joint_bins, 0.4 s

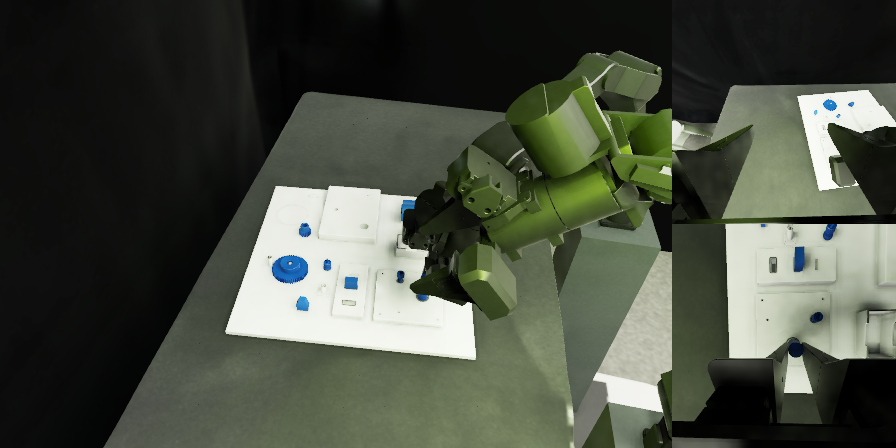R joints 46 120 94 -49 12 39, 342 59 55, 33 4 -94, 10 -99 0, 13. L joints 1 69 75 -45 0 -1, 348 254 287, 78 1 -63, 2 -100 1, 86. Camera 346 694 693, 17 -74 -65, -97 -23 0

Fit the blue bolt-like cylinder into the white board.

128 129 124 133 128 128 0 128 128 128 128 128 128 255
